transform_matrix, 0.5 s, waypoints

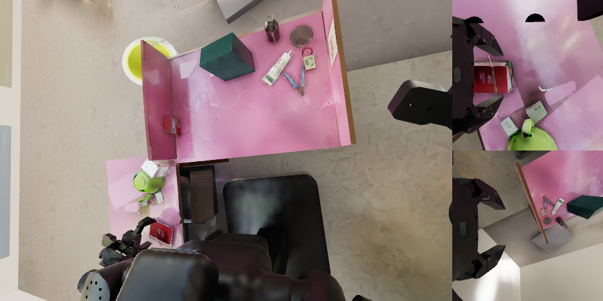R 413 -497 331, 60 -7 -80, 72 -39 58, 100. L -21 485 15, 0 0 -100, 93 -36 0, 108. Camera 273 -237 853, 5 34 -94, -11 -93 -35
right matrix: 0.353 0.718 0.599 0.413 0.918 -0.390 -0.073 -0.497 0.181 0.576 -0.797 0.331; gripper: 0.100
left matrix: 0.359 0.933 -0.003 -0.021 0.933 -0.359 -0.002 0.485 -0.003 -0.002 -1.000 0.015; gripper: 0.108

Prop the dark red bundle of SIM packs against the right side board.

right matrix: 0.354 0.718 0.599 0.412 0.917 -0.391 -0.074 -0.497 0.181 0.576 -0.797 0.331
left matrix: 0.360 0.933 0.000 -0.020 0.933 -0.360 -0.004 0.485 -0.004 0.001 -1.000 -0.006
